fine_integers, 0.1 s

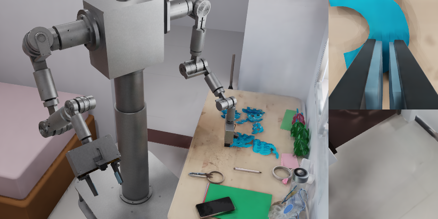R 528 -395 442, 73 1 -68, 2 -100 1, 82. L 254 456 14, 0 1 -100, 72 -69 0, 3. Base. Camera 1309 -737 1307, -67 48 -56, 59 81 0
52812,-39518,44182,28792,425,12543,8200,25431,45573,1414,-28847,-12271,-55,293,0,0,0

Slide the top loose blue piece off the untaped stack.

52813,-39517,44187,28789,429,12562,8200,25209,45058,1349,-28865,-12285,16,137,0,0,1
